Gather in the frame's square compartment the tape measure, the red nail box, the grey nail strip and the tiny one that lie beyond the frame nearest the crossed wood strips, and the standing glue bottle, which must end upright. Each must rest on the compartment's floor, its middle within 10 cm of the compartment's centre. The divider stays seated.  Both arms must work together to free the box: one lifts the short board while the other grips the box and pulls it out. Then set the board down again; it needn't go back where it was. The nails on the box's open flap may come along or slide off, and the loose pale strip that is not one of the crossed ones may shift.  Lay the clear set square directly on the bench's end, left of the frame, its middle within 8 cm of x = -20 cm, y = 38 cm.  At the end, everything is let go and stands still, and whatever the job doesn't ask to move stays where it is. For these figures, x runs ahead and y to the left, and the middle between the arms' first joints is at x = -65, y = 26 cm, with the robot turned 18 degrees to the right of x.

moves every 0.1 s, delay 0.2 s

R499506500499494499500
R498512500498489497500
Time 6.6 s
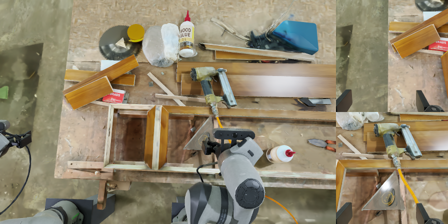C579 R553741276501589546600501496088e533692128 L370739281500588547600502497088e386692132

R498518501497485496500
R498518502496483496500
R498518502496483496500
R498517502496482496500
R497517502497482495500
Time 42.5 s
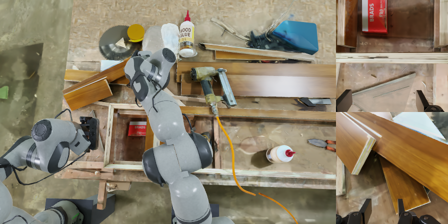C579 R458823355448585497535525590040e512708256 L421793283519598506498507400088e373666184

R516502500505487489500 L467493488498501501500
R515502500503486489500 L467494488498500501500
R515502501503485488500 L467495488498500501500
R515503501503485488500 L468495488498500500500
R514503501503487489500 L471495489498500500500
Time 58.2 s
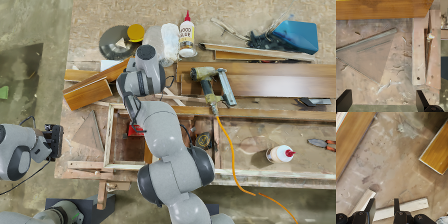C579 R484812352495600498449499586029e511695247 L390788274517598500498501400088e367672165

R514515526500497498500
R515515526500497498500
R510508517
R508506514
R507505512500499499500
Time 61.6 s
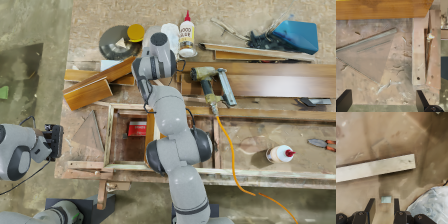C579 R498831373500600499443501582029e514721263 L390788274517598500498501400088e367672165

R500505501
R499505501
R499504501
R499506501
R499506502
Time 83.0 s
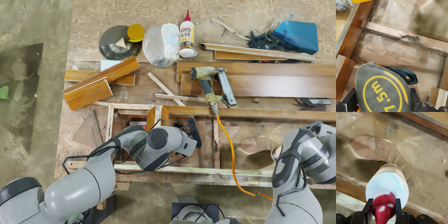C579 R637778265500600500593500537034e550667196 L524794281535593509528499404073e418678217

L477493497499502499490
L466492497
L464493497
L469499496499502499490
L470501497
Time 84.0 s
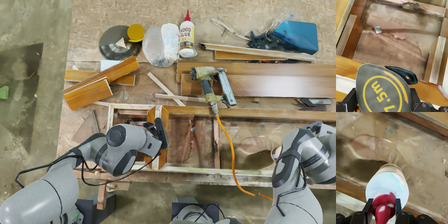C579 R637778265500600500593500537034e550667196 L493791278536593505523496403073e399668206

L468499498
L469499498499502499490
L468499498
L467500498499502499490
L468500498499503500490
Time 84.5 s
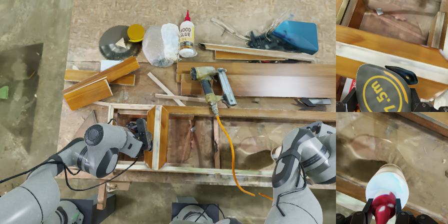C579 R637778265500600500593500537034e550667196 L475791277536593502521494402073e391666200

L476509499
L483518500
L495528500
L501532501
L504533502
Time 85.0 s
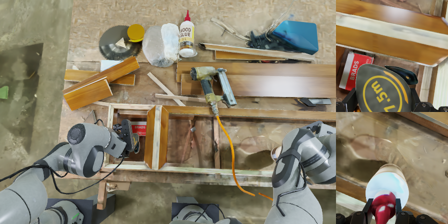C579 R637778265500600500593500537034e550667196 L463798276536593500518493402073e388666200

L503533503
L503532503
L505532503
L512527502
L517521502
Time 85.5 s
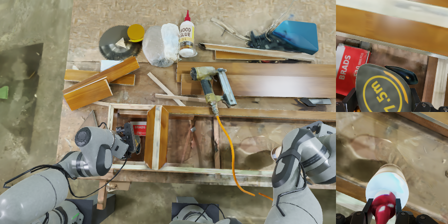C579 R637778265500600500593500537034e550667196 L464815276536593500518493402073e399669210

L514511502
L511509502
L510509501
L513511500
L510510501
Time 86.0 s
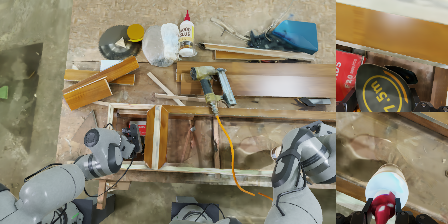C579 R637778265500600500593500537034e550667196 L470822276536593500518493402073e408673216

L507507502
L505506502
L505507501
L505507501
L504507501
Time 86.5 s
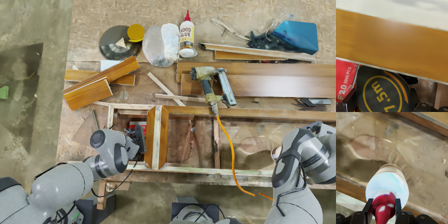C579 R637778265500600500593500537034e550667196 L473827276536593500518493402073e412676219

L503506501
L502503502
L502501502
hold
hold
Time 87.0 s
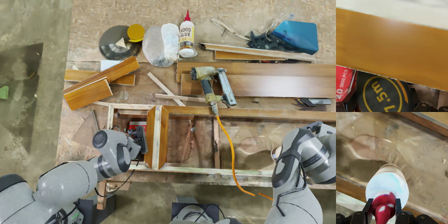C579 R637778265500600500593500537034e550667196 L474828276536593500518493402073e414677220

hold
L501500501500500499514
L501500501500500499512
R488491501 L501500500500500500512
R476482501500501500490 L500500499500500500506
R478484500
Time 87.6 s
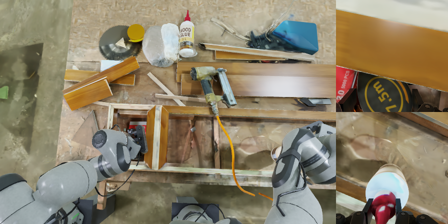C579 R636777265500600500593500537034e550667193 L474828277537593501518493402085e413677220

R478483499 L497487500
R475482500499502500490 L496473500
R463472503 L486457499
R463470500500502500490 L477454497
R469476498 L471467497499500502500
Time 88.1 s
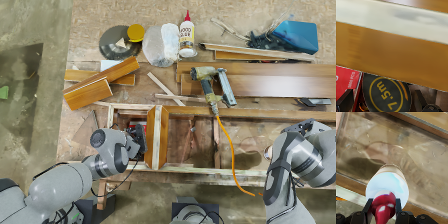C579 R621765266500600500594500535034e546667181 L473819277537593501518494402085e407673215

R471480500 L472480497
R479484501500501500490 L478492498500500503500
R479483500500502500490 L479491498
R476481500 L476490497500500503500
R476482501 L477492498
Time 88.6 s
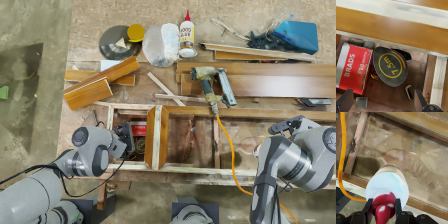C579 R608755266500600500595500532034e542668168 L460807276535594501518495402085e393667204

R477483501500501500490 L478492498499500502500
R479485501500502500490 L480493497499500502500
R478484501 L478493497
R485489501 L487495498
R490494500 L490497498500500501500
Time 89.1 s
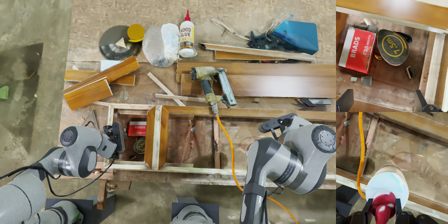C579 R595746267501600501595499531034e539670162 L449803276531595501519495402085e385666199

R490494502499501501490 L489497499
R487492502 L488496499
R489492501 L490496498
R492495500 L493498498500500501500
R492496501 L493498499
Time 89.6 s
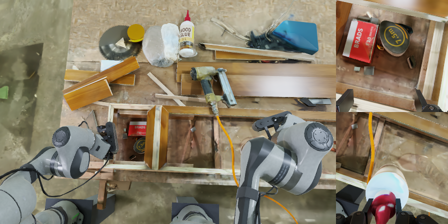C579 R591742267500600500595500530034e538670160 L444802275530595501519495402085e382665195

R492496502 L493497498
R492496501 L493497498
R494496500500501500490 L494498498500500501500
R496497501 L496499499
R498499501
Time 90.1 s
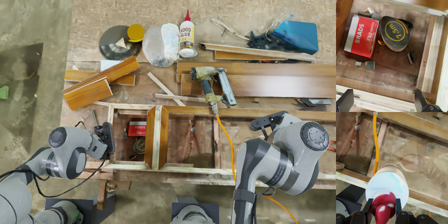C579 R588741266500600500596500529034e537671159 L441801275529596501519495402085e380665193

hold
hold
hold
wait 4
R485495501 L487495499500500501500
R471490502500501500490 L473490499500500503500
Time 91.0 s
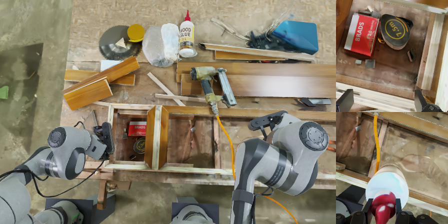C579 R587740267500600500596500529034e537671158 L441801275529596501519495402085e379666191

R475491501 L477491498
R478496499 L479492498
R475500500500502500490 L476494498500500502500
R463501501 L465489499500500503500
R463502501 L465486497500500503500
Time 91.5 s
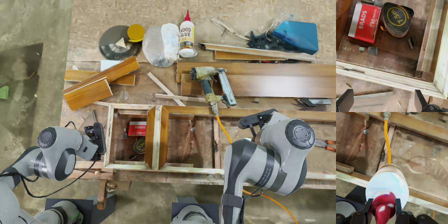C579 R575738267500600499596500527034e535672156 L428797274525597501520496402085e375666183

R467506500501502501490 L468489498500500503500
R467506501 L467490498500500503500
R465506502 L467489498500501503500
R466506501500502499490 L467488498
R467506501 L468489498500500502500
